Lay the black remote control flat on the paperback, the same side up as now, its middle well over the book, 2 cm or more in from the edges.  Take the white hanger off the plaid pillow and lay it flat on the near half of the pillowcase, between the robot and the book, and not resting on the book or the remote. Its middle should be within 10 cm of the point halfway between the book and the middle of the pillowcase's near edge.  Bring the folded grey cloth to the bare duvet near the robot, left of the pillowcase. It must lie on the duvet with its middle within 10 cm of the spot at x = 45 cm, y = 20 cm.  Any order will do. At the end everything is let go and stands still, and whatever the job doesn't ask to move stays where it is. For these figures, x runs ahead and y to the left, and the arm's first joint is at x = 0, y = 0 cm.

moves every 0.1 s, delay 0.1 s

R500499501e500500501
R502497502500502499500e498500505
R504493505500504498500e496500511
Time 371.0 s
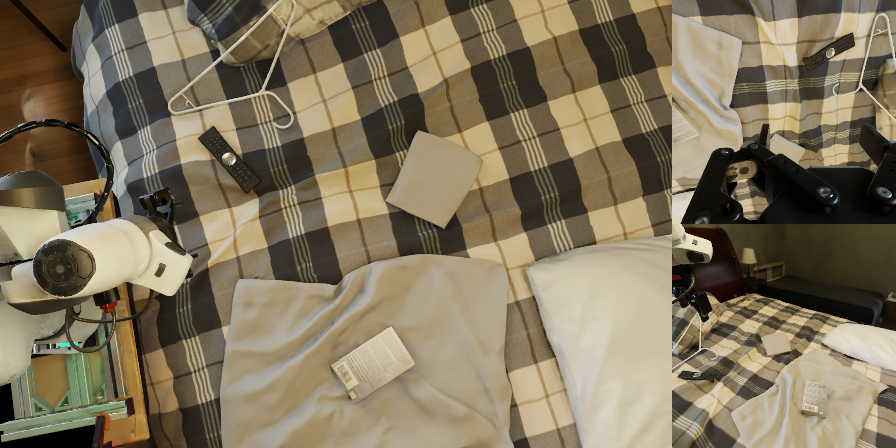C581 R437758291517595526474479594088e310686241

R506487509499507497500e494501519
R509482513499510496500e491501528
R511478516499512495500e489502537
R513477520499514494500e489504544
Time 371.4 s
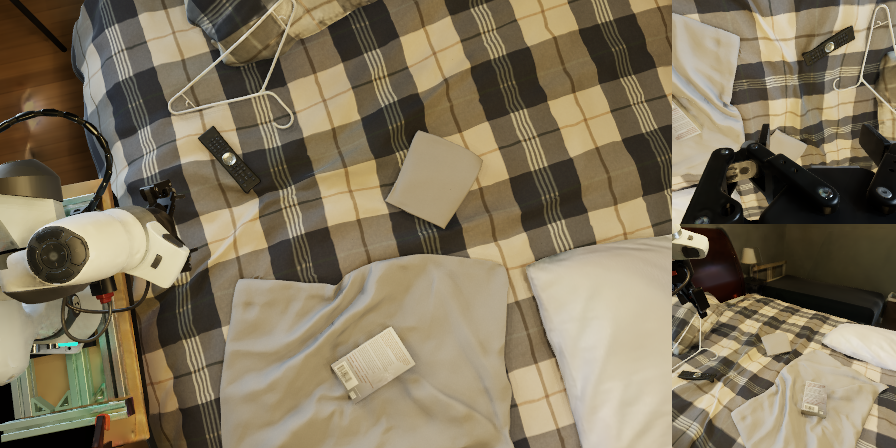C581 R438755296521595524479480596088e309686246

R514478524498516494500e489505550
R515481529498517494500e490507555
R515486534498518494500e492509560
R516493538498519494500e495511564
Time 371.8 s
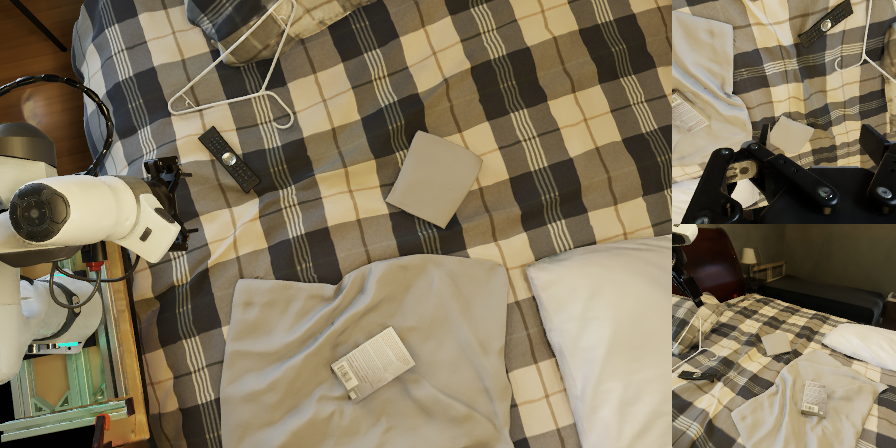C581 R441750305529594519492482598088e306687259

R516501541498519495500e498514567
R516511544498519497500e502516569
R517522546499519498500e507518571
R517534547499519499500e511521571
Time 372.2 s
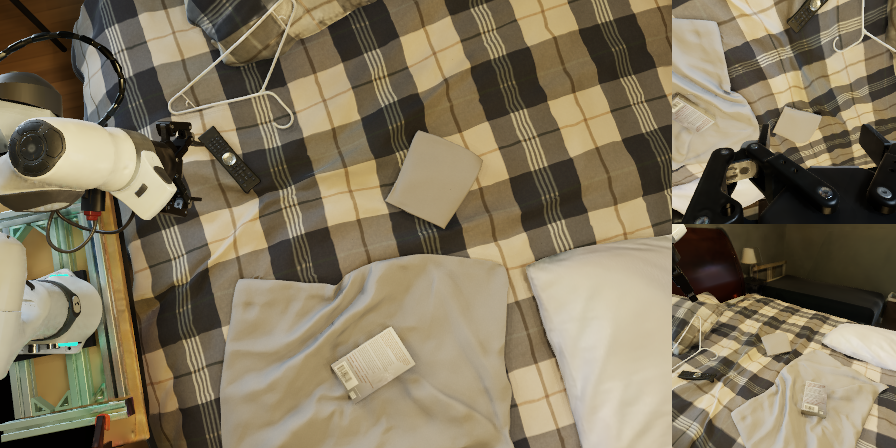C581 R444754319535593512509484598088e306690277

R517546547499520501500e516523570
R515557545499520503500e520525568
R514567542500520504500e524527566
R511576539500520506500e527528562
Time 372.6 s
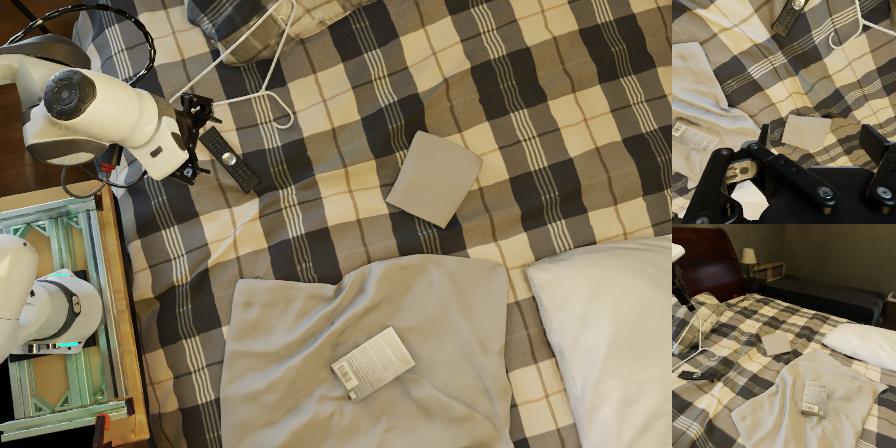C581 R446771333533594505527485595088e311696295

R508583534500520507500e529529558
R503588530501520509500e531530554
R499591525501520510500e532529549
R495591521502520510500e533529544
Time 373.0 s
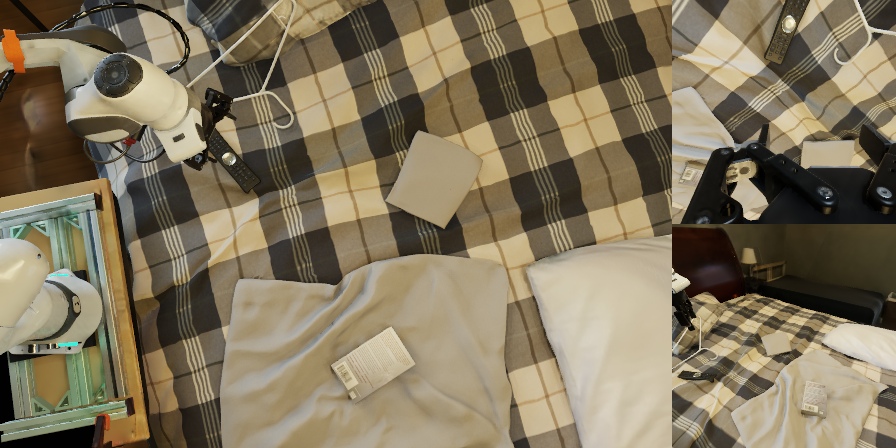C581 R444798342523597500545489589088e319702310

R491588518502520510500e532527539
R487584516502519510500e531525533
R484577514502518510500e529523529
R484569513503517510500e528520524
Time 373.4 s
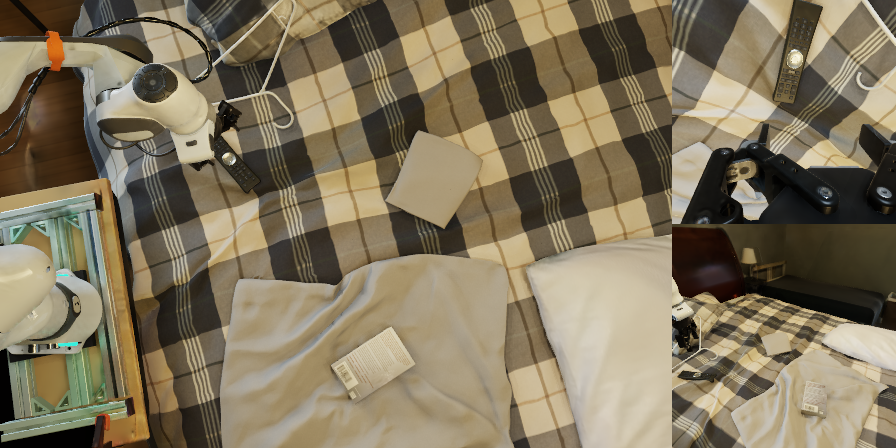C581 R438825346511599498561495579088e327709319

R485559511503515509500e525518520
R487548510503513507500e522515516
R491537509502511506500e518511512
R495525508502508504500e513508509
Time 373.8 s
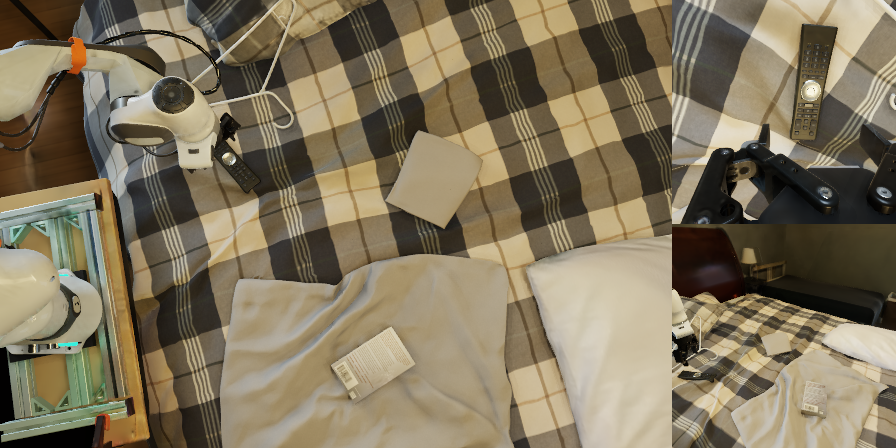C581 R432841347501600498571500571088e332713324

R500514508502505502500e509505506
R503507507502504500500
R504504506502503500500
R504504505
